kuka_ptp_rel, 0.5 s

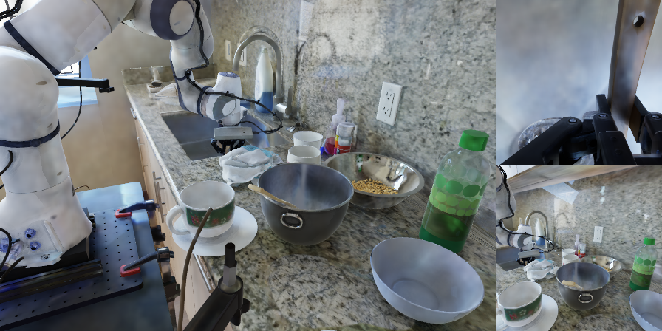R joints 24 56 13 -95 -6 157 -41, 543 426 83, 2 19 -98, -97 24 2, 20. Camera 160 -680 631, 35 82 -45, 92 -39 0

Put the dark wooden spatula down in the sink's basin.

PTP_REL {A1 0.15, A2 3.34, A3 -0.02, A4 2.89, A5 -0.14, A6 0.32, A7 -0.35}
GRIP(0.0)
